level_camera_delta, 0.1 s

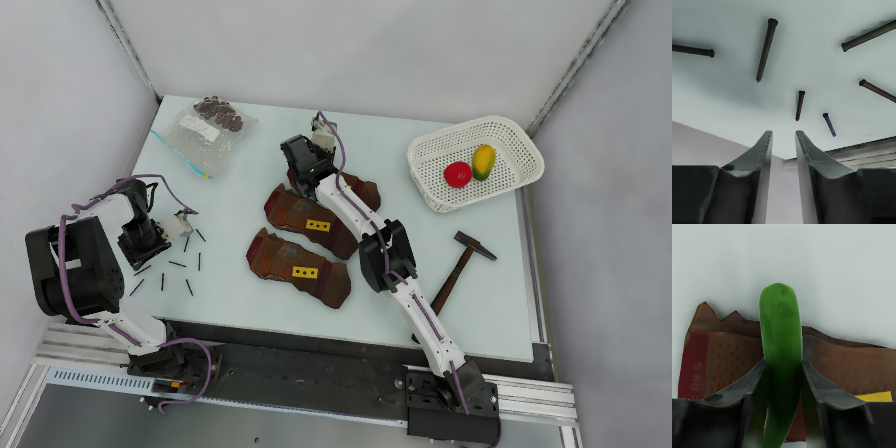R -20 907 649, 22 57 79, 96 0 -27, 25. L -475 919 365, -18 98 -4, 61 8 -79, 19. Camera 955, 2 89 46, 100 -2 0

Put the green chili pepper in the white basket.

R519389506514463508475 L500500500500500500499
